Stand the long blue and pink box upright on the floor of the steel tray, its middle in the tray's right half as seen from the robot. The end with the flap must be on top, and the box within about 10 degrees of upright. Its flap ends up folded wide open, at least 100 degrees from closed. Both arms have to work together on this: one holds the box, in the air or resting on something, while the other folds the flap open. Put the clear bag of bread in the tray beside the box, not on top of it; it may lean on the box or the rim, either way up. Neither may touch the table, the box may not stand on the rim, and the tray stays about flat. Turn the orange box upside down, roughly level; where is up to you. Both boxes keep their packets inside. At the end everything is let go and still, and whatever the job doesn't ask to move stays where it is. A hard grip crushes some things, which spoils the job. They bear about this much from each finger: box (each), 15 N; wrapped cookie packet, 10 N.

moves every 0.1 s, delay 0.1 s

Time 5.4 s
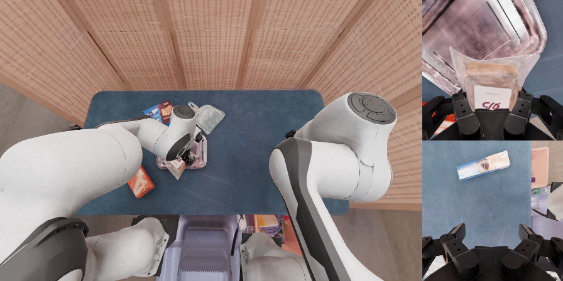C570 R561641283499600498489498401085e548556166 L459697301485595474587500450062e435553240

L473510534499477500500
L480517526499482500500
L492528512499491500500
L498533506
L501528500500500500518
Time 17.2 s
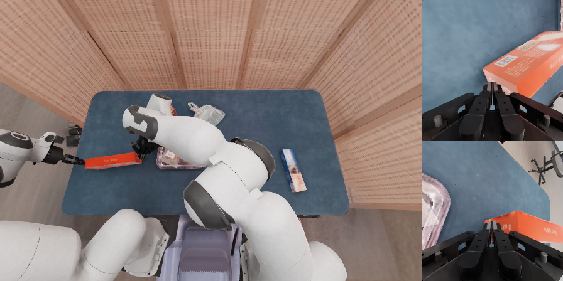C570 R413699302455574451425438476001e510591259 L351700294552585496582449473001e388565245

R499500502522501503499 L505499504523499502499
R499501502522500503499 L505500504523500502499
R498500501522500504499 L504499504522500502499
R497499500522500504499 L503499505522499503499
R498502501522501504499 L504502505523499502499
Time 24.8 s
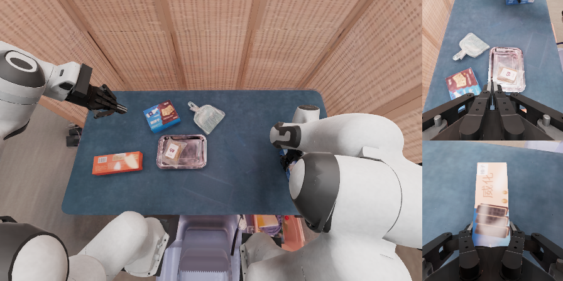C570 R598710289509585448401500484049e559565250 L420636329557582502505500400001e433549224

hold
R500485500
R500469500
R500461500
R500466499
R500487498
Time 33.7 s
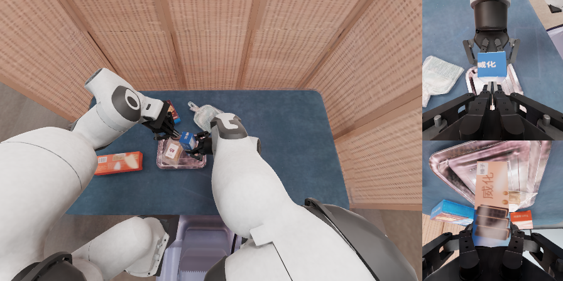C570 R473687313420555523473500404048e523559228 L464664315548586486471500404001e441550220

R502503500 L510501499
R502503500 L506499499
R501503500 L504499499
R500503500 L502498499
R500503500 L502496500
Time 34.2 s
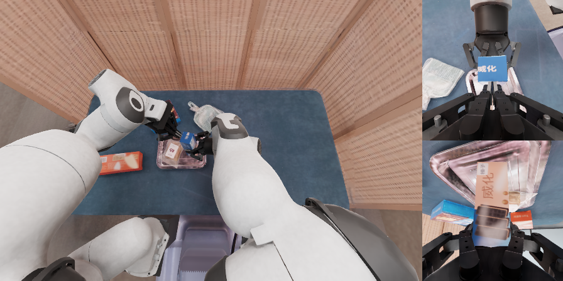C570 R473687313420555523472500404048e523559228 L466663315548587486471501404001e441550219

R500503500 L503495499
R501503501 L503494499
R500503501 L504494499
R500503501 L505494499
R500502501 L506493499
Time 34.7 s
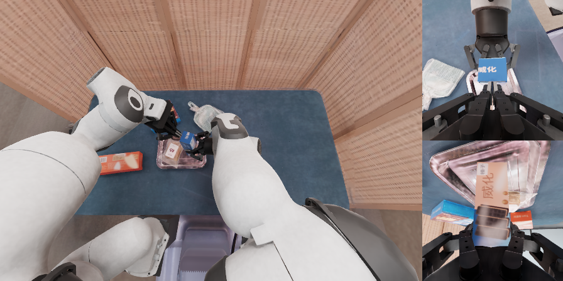C570 R473687313420555523473500404048e523559228 L466661315548587486471501404001e442550218

R500502501 L506492498
R501502500 L496496502
R501502500 L489501504
R501502500 L490509504
R501502500 L496512503
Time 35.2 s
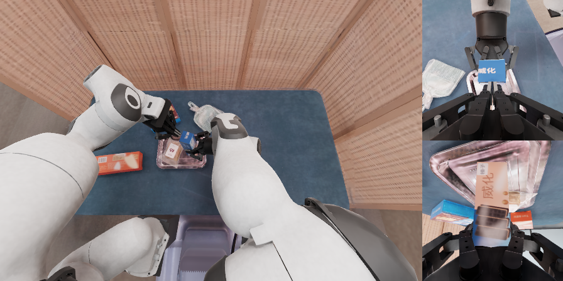C570 R473687313420555523473500404048e523559228 L464661315549586486471500404001e442550218

R501502500 L504508500
R501502500 L507503499
R501502500 L509498499
R501502500 L508497499
R501502500 L510494497
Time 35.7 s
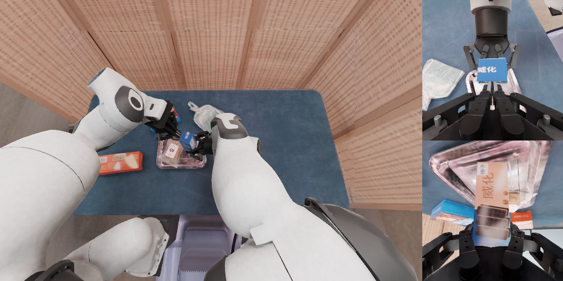C570 R473687313420555523473500404048e523559228 L467662315548586486471501404001e442550218

R501502500 L511492496
R501502500 L515491496
R501502500 L517492495
R501502500 L519495495
R501502500 L519496495
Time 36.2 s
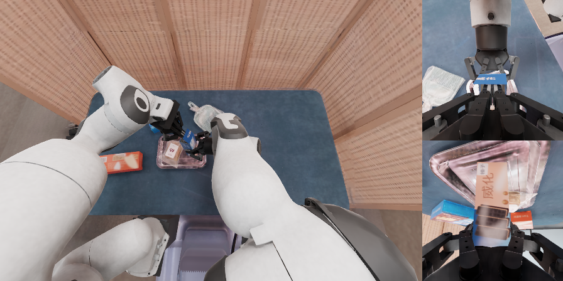C570 R473687313420555523473500404048e523559228 L475658312548586486471501404001e444550214

R501502500 L517498495
R501502500 L515498496
R501502500 L507499498
R501502500 L502500500
R501502500
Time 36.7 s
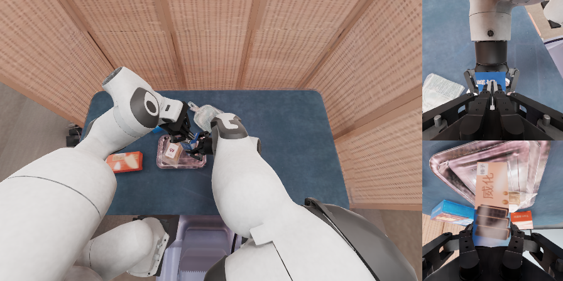C570 R473687313420555523473500404048e523559228 L480657311548586486471501404001e445550211

R501502500
R501502500
R501502500
R501502500
R501502500
R501502500
R501502500
R501502500
R501502500500500499530 L491493503
R501502500500500499530 L481486506
R501501500500500500526 L470481508
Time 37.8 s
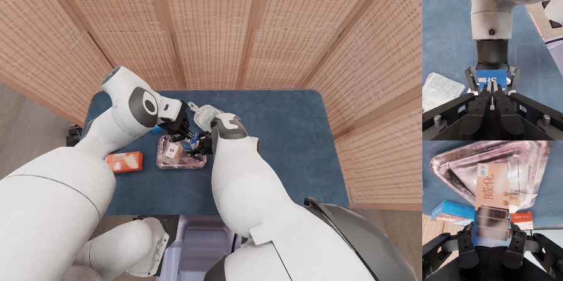C570 R473688313421556523472500404066e525558227 L475654313549586486471501404001e445550212

R500497500500500501517 L468482508
R514489496500500501508 L467485508
R526481492 L465485509
R535472489 L469487508
R533470490 L476489506
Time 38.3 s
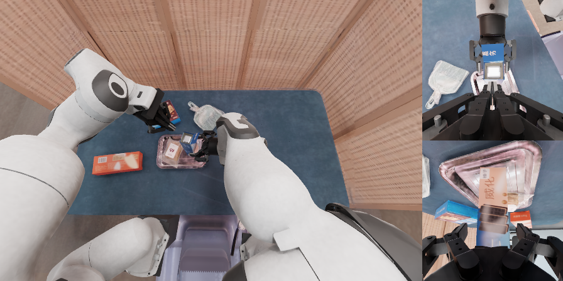C570 R482681311420555523472500404078e534555225 L459647318549586487471501404001e443550214

R525473491 L490495502
R520474492 L497498500
R511486494
R504496497
R499504498
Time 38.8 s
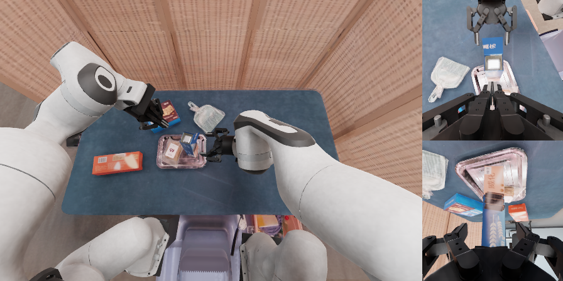C570 R491671309420555523472500404078e554550218 L456645318549586486471501404001e441550215

R498501500
R499498500
hold
hold
hold
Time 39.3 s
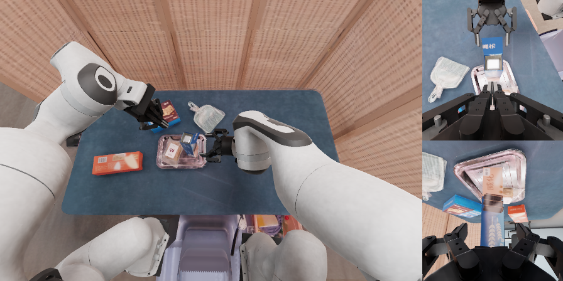C570 R490672308420555523472500404078e553550218 L456645318548586486471501404001e441550215

hold
hold
hold
hold
hold
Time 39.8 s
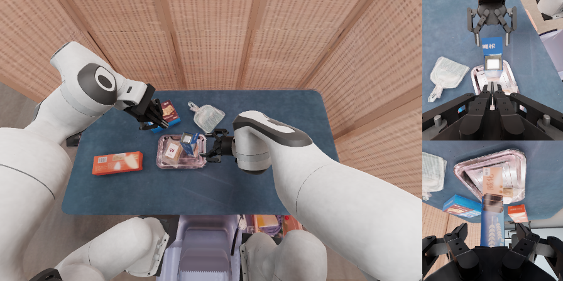C570 R490672308420555523472500404078e554550218 L456645318548586486471501404001e441550215

hold
hold
hold
hold
hold
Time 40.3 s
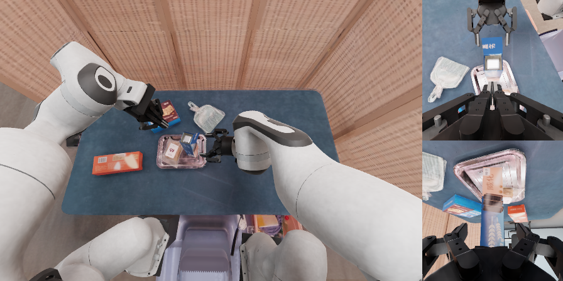C570 R490672308420555523472500404078e554550218 L456645318548586486471501404001e441550215

hold
hold
hold
hold
hold
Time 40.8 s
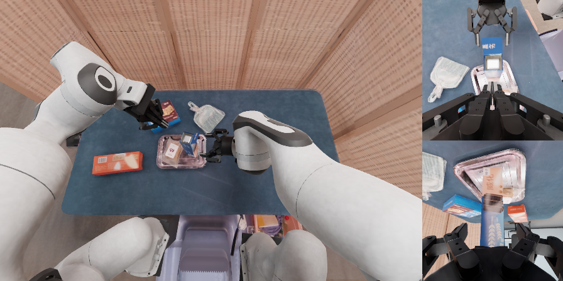C570 R490672308420555523472500404078e554550218 L456645318548586486471501404001e441550215

done
